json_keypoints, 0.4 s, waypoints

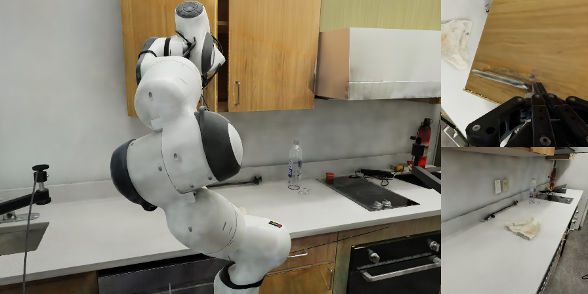R 448 16 841, 81 -20 -55, 54 -11 84, 1. Camera -676 157 890, 96 -17 -24, -17 -98 0
{"arm": {"points": [351.0, 40.0, 906.3, 442.7, 17.0, 831.6, 454.2, 14.6, 849.5]}}

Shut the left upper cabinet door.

{"arm": {"points": [408.4, -4.6, 919.6, 502.5, -17.7, 845.5, 514.0, -19.1, 863.5]}}
